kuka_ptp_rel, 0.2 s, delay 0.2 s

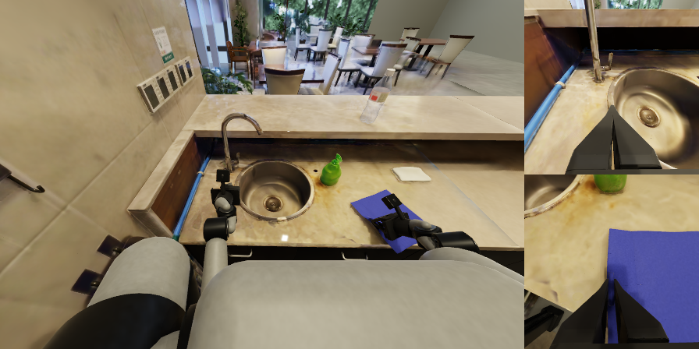R joints 45 44 41 -132 19 42 -42, 382 -378 43, 60 24 -76, 37 -93 0, 8. L joints 37 4 -1 -139 -10 31 -11, 505 188 118, 94 -4 -34, -4 -100 0, 0. Torso joints 720. Base. Camera 67 60 629, 70 0 -72, 0 -100 0

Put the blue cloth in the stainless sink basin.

R: PTP_REL {A1 0.15, A2 2.37, A3 9.26, A4 -3.51, A5 3.25, A6 4.47, A7 -7.66}
R: GRIP(0.0)
